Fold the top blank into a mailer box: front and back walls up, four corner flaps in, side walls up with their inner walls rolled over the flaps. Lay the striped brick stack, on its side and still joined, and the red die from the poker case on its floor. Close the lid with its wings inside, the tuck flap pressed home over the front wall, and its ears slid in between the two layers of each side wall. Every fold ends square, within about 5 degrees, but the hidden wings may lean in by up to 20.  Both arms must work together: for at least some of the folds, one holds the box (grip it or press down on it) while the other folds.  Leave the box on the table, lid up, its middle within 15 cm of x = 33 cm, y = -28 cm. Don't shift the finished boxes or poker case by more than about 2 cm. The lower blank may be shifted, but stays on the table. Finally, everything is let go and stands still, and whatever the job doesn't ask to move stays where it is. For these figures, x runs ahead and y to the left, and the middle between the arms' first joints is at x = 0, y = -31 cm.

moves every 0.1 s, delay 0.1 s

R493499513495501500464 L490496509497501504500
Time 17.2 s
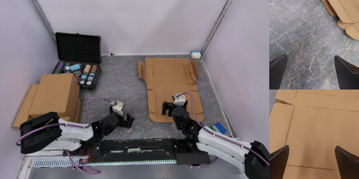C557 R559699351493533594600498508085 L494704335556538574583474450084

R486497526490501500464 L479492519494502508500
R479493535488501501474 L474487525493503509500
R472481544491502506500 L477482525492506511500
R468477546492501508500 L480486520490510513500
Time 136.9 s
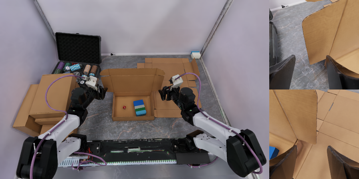C557 R547682370460524588591501541056 L456677371543516589590501457055

R495485511509493501500
R495484509508494501500
R495484507508494500500
R495484504507495500500
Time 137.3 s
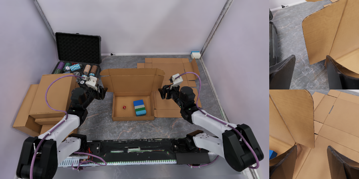C557 R547682372458522588590501543056 L456677371543516589590501457055

R495484503507495500500
R496486503506495500500
R496486503506495500500
R496488502505496500500
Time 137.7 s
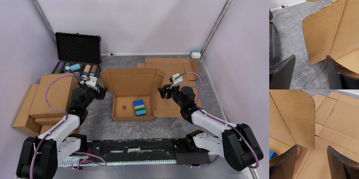C557 R547681373457520588590500544056 L456677371543516589590501457055

R496490502504497500500
R497492502503498500500
R499494502
R500496502
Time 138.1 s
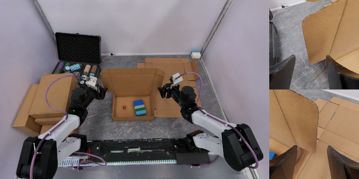C557 R546679373454517587588499547056 L456677371543516589590501457055

hold
hold
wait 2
R497501507498497500500 L505499507500504500500
R493501514498494500500 L510499514500508500500
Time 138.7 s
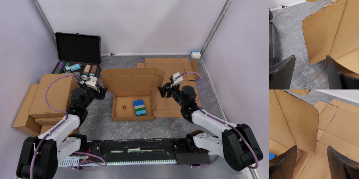C557 R546678373453516587588498548056 L456678371543516589590500457055

R485501512498490500500 L518497513500512500500
R477502504499487500500 L524488508504515499500
R475500495501489500500 L525482501507513499500
R477498493501492500500 L524481499508509499500
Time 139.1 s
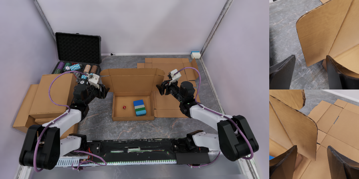C557 R544679377449518584585500552056 L458682374547523585588497452055

R481498484501495500500 L520485489507506500500
R486499476501497500500 L515488481506504500500
R487500470 L511489476505502500500
R490506467 L510497471
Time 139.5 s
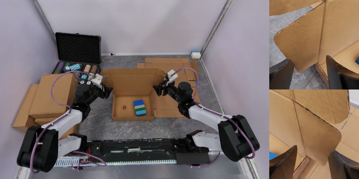C557 R537675374442514580581498558056 L465677372554517583584500445055

R494517473495501499500 L509509476
R495523478493502498500 L508516479496500501500
R496526481492503498500 L506517483496498501500
R493525480492503498500 L507516483496498501500
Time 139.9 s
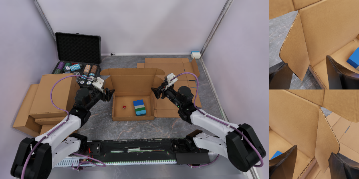C557 R533672368441510580580496560056 L469674366556513582582502443055

R495522482492503498500 L506512485497499501500
R498521486493503498500 L504511489497498500500
R500521488493503498500 L504513491496498500500
R498521489493503499500 L506513490496499500500
